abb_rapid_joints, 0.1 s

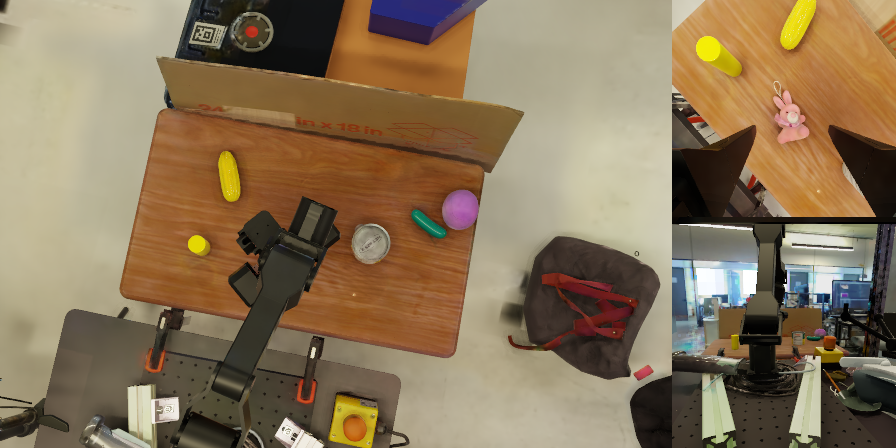R joints -10 119 86 -49 -16 -61, 422 -26 76, 18 24 -95, 79 -61 0, 86. Camera 321 -144 1379, 13 3 -99, 23 -97 0
MoveAbsJ [-9.7,119.1,86.5,-49.2,-15.5,-60.8], vmax, fine, tool0;
g_MoveTo 85.8;

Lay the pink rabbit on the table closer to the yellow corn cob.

MoveAbsJ [-9.6,119.5,86.0,-48.2,-15.5,-60.6], vmax, fine, tool0;
g_MoveTo 72.3;
